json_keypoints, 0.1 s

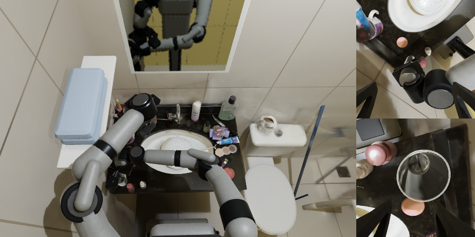R 323 264 119, -8 11 -99, 29 95 8, 49. L 402 155 411, 0 -2 -100, -69 -72 1, 89. Camera -4 27 1196, 49 -3 -87, -3 -100 1
{"right": {"points": [333.0, 250.8, 237.8, 313.1, 230.7, 116.1, 333.0, 296.8, 121.7]}, "left": {"points": [401.1, 157.5, 530.9, 363.9, 115.8, 411.5, 439.3, 194.4, 410.2]}}

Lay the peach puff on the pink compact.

{"right": {"points": [356.2, 236.2, 225.5, 321.0, 210.2, 103.8, 364.1, 296.1, 111.2]}, "left": {"points": [401.1, 159.5, 529.9, 363.9, 117.8, 410.5, 439.3, 196.3, 409.3]}}
